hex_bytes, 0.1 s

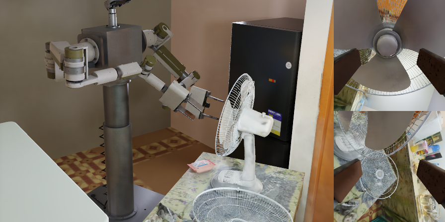R 130 593 1603, 80 58 -14, 37 -67 -64, 83. L 258 655 1810, 86 14 -50, 27 -94 20, 84. Camera 1042, 0 34 94, 100 0 0

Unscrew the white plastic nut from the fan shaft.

80280E80380080080000B800800800800800800003
